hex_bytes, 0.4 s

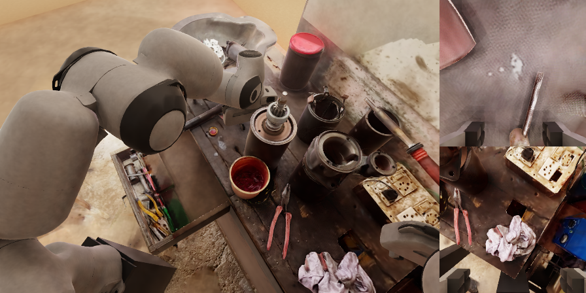R 357 455 13, -1 100 -2, 89 0 -46, 78. L 123 751 501, 11 96 -24, 97 -4 26, 50. Camera 770, 1 88 48, 100 -1 0

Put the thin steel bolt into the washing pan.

8008008008008008000008007F78188008008005DA
